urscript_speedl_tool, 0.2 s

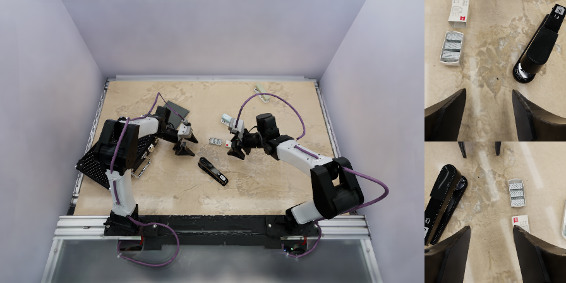R 81 852 435, -82 52 24, 27 -1 96, 54. L -76 913 462, 91 39 -16, -16 -3 -99, 61. Camera 957, 0 88 47, 100 0 0

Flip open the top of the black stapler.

speedl(in_tool([0.007, -0.248, 0.045, -0.50, 0.12, 0.28]), a=5) # right
rq_move(98) # right
speedl(in_tool([-0.009, 0.053, -0.033, 0.01, 0.00, 0.01]), a=5) # left
rq_move(76) # left
